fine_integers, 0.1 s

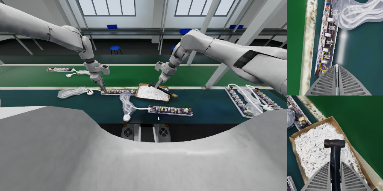R 308 -95 89, 20 27 -94, 78 -63 -1, 25. L 268 362 97, 0 1 -100, -99 -13 0, 5. Base. Head 0 48. Camera -236 26 568, 67 0 -74, 0 -100 0
30833,-9534,8909,-26613,-12738,-4523,2538,26785,36173,9727,-23598,20658,35,474,0,0,0,0,8315

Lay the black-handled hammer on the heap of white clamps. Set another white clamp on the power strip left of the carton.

31740,-5553,8491,-26379,-13244,-4366,0,29684,40361,9607,-22416,21956,-92,67,-1,1,1,0,8305
